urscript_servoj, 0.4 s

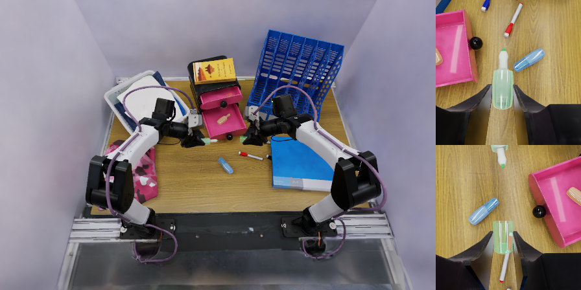R joints 20 89 65 -28 -51 -47, 302 -68 157, 8 86 -50, 100 -8 1, 23. L joints -15 89 61 -28 57 52, 306 95 149, 8 -89 -45, -100 -8 -1, 26. Camera -164 42 953, 48 -1 -87, -1 -100 0
servoj([0.3479, 1.5600, 1.1287, -0.4972, -0.8945, -0.8278]) # right
rq_move(186) # right
servoj([-0.2555, 1.5499, 1.0660, -0.4824, 1.0020, 0.9044]) # left
rq_move(177) # left

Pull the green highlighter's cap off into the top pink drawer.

servoj([0.3091, 1.5249, 1.0915, -0.6008, -0.9526, -0.9473]) # right
rq_move(255) # right
servoj([-0.2383, 1.5296, 1.0844, -0.6268, 1.0637, 1.0142]) # left
rq_move(255) # left
